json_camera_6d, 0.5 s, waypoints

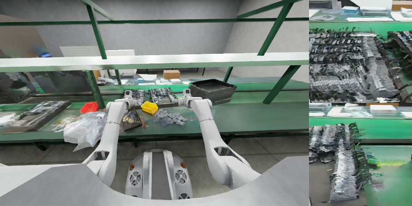R 252 -32 874, 0 -11 99, 100 -4 -1, 119. L -194 -22 869, 2 -12 99, 100 -3 -2, 119. Base. Camera 570, -2 -84 -54
{"right": {"position": [0.252, -0.032, 0.874], "rotation": [-0.037, -0.993, -0.109, 0.999, -0.036, -0.008], "gripper": 0.119}, "left": {"position": [-0.194, -0.022, 0.869], "rotation": [-0.030, -0.993, -0.117, 0.999, -0.027, -0.020], "gripper": 0.119}, "base": [0.000, 0.000, 0.000]}

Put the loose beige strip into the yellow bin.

{"right": {"position": [0.252, -0.032, 0.874], "rotation": [-0.037, -0.993, -0.108, 0.999, -0.036, -0.008], "gripper": 0.119}, "left": {"position": [-0.194, -0.022, 0.869], "rotation": [-0.030, -0.993, -0.116, 0.999, -0.027, -0.020], "gripper": 0.119}, "base": [0.025, 0.001, 0.001]}
